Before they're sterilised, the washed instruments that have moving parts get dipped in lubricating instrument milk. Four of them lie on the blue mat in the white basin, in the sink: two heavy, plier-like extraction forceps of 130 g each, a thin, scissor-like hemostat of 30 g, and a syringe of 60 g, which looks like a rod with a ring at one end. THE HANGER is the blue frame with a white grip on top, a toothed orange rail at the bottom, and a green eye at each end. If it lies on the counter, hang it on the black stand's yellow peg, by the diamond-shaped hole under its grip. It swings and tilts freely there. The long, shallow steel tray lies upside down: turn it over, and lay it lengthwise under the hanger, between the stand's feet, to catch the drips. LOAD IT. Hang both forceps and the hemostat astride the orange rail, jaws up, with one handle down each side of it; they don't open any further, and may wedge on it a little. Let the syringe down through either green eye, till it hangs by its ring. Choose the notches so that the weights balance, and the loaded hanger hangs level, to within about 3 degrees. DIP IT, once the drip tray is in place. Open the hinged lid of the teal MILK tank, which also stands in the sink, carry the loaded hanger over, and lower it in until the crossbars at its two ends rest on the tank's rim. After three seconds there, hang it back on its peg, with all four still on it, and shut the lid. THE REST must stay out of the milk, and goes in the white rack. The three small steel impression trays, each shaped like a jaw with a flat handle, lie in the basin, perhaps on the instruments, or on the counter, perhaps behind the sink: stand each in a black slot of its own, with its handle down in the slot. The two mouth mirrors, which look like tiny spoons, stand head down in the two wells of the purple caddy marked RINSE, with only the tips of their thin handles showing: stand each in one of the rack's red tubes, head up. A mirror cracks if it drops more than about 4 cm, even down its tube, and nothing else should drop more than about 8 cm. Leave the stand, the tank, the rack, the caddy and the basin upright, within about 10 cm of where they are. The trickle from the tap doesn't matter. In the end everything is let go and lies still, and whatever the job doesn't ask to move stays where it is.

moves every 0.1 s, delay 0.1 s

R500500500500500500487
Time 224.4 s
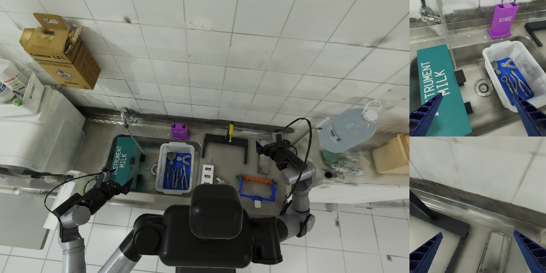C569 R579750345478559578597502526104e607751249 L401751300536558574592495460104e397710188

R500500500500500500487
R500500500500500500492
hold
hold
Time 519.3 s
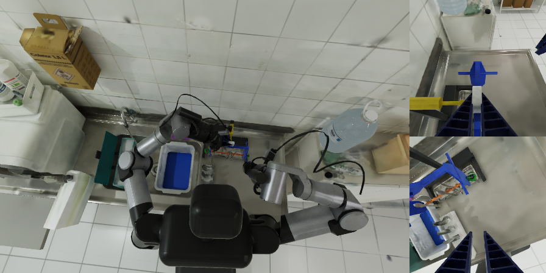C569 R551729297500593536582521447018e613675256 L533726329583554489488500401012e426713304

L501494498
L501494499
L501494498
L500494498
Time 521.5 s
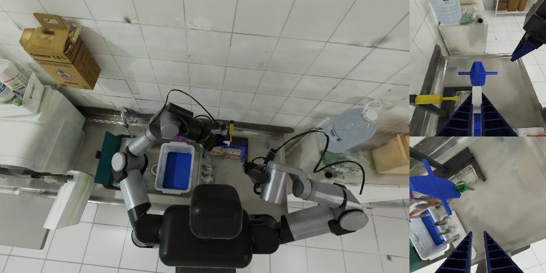C569 R551729297500593536582521447018e613675256 L523709323584553487484500401012e421706302

L472486502500497500490
L481496501500497500490
L485501501
L485500501500498500490
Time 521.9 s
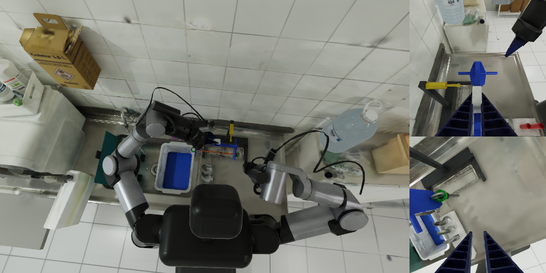C569 R551729297500593536582521447018e613675256 L513705324584553490488500401012e414704299

L485500502500497500490
L485500501
L488499501500498500490
L487501502500497500490
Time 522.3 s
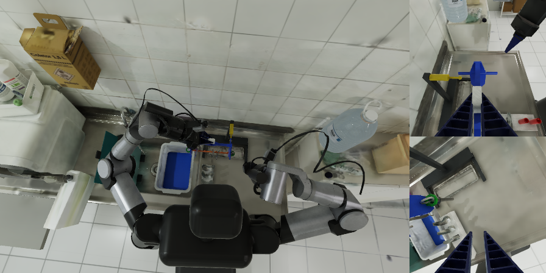C569 R551729297500593536582521447018e613675256 L508704324585553493491500400012e410704297

L486503502499497500490
L485503502499497500490
L485503502500497500490
L485503502500497500490
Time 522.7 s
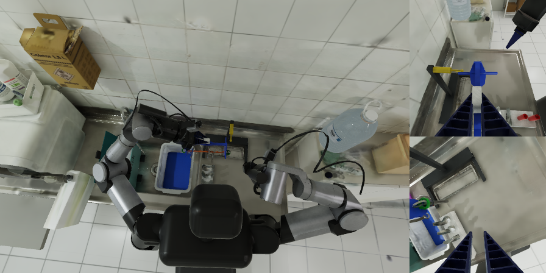C569 R551729297500593536582521447018e613675256 L502705325585552496495500400012e405704294

L486503502500497500490
L485503503500497500490
L490502502
L491503502500498500490
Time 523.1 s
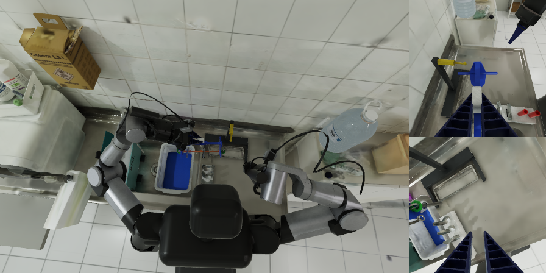C569 R551729297500593536582521447018e613675256 L497705326585552499499500400012e401705290

L488504501500498500490
L485504503500497501490
L485504503499497500490
L485505502499497500490
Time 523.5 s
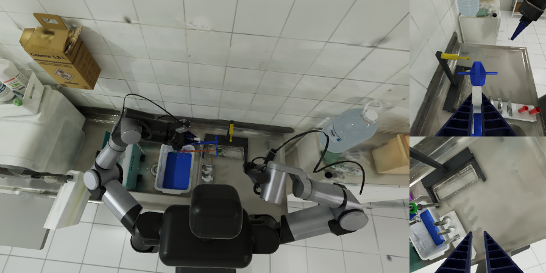C569 R551729297500593536582521447018e613675256 L492706326585552502503500400012e397705287

L485505502500497500490
L486504502500497500490
L490503502
L490503502500497500490
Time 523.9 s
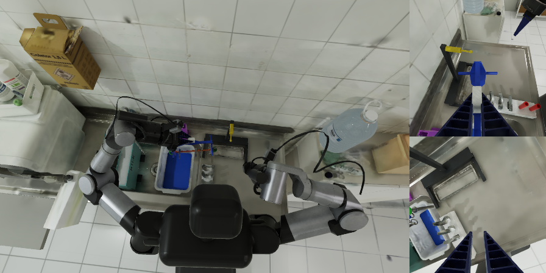C569 R551729297500593536582521447018e613675256 L487708327585552505506500400012e393706283

L487504502500497500490
L485505502500497501490
L485504502500497501490
L485504502500496500490
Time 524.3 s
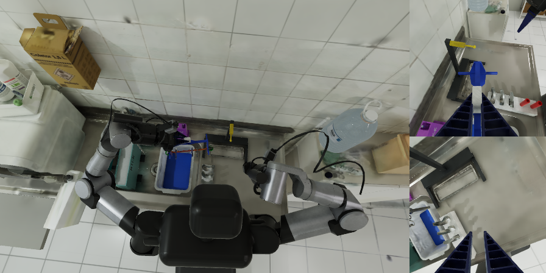C569 R551729297500593536582521447018e613675256 L481709328585553509511500401012e390706279

L485504502500496500490
L485504502500497500490
L490503502
L489503501499497500490
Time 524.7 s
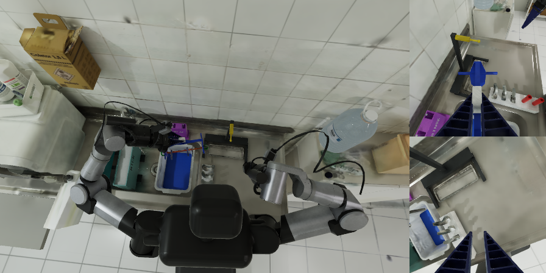C569 R551729297500593536582521447018e613675256 L476710328584552513515500401012e387706274

L486503501499496500490
L485503501500495500490
L486503501500495500490
L485503501500496501490
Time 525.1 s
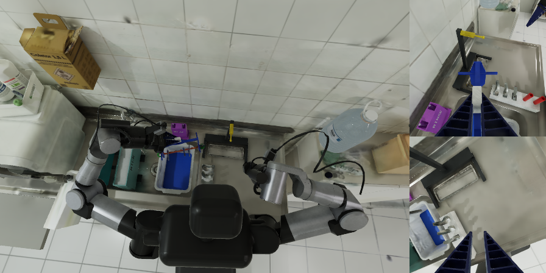C569 R551729297500593536582521447018e613675256 L470710328583552518522500402012e384705269

L485504501500496500490
L485504501500495500490
L489503501499497500490
L489502500499496500490
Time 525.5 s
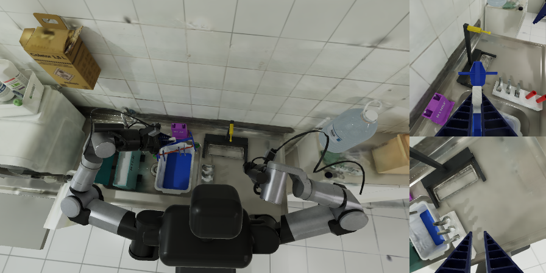C569 R551729297500593536582521447018e613675256 L465711329582552523527500404012e381705264

L486502500500495500490
L484502499500494501490
L485502500500494500490
L484502500500494500490
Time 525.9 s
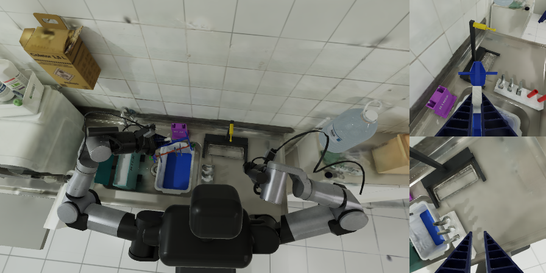C569 R551729297500593536582521447018e613675256 L460711328580552529534500406012e379705259

L484502500499494500490
L486503500499494501490
L486502499500494500490
L485502498500493500490
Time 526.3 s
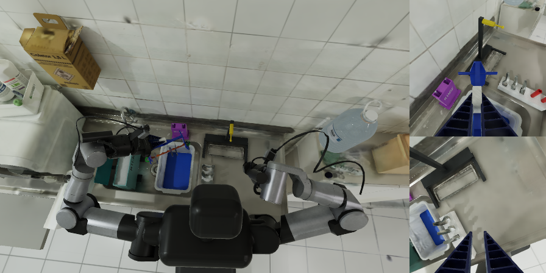C569 R551729297500593536582521447018e613675256 L454711328577552536542500409012e378708255

L484501498500493500490
L485501498500493501490
L485501499500493500490
L487501498500494500490
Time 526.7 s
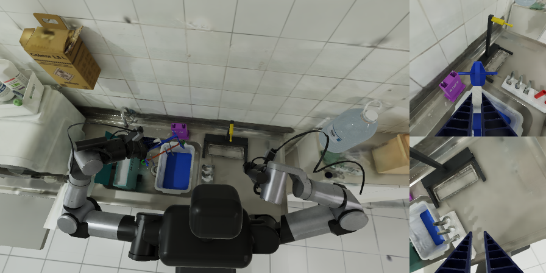C569 R551729297500593536582521447018e613675256 L448711327573552544551500414012e377712251

L486501498499493500490
L485501498500493501490
L485501498500492501490
L485500497500492500490
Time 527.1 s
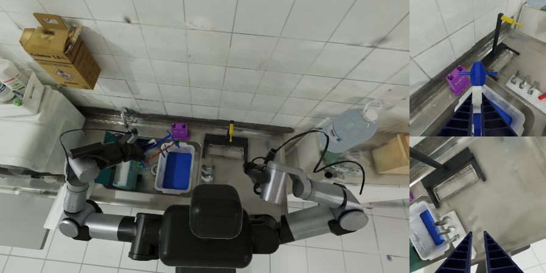C569 R551729297500593536582521447018e613675256 L442711326568552551560500420012e377716248

L485500497500492500490
L484500497500492500490
L485500497500492500490
L485500497500491500490
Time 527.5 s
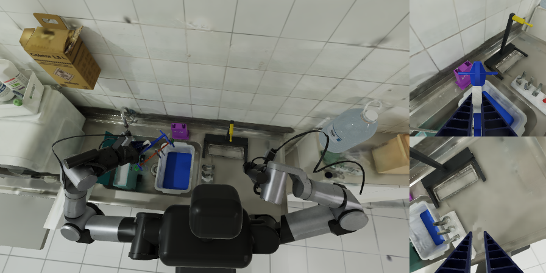C569 R551729297500593536582521447018e613675256 L436710325563552558568500427012e377719245

L485500497500491501490
L486500497500492501490
L486500497499492500490
L485500498499492500490
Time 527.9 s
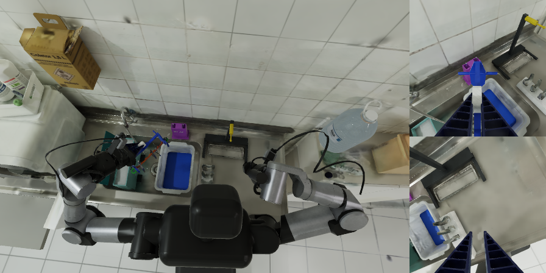C569 R551729297500593536582521447018e613675256 L431710323555552565576499436012e377721243

L484500498500492501490
L484500498500492501490
L484500498500492500490
L484500499500492500490
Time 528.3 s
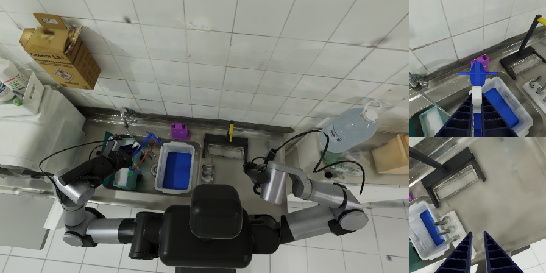C569 R551729297500593536582521447018e613675256 L425709322548552571583500444012e377723241

L484501499500492500490
L484501499500492500490
L483501499499492500490e499497488
L483501499499492501490e499496486
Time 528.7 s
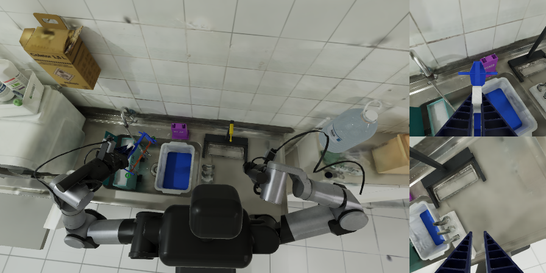C569 R551729297500593536582521447018e613675256 L419709322540552576589499454012e378724238

L488501499500494501490
L488501500500495500490
L485502500499494500490
L482502501499492500490
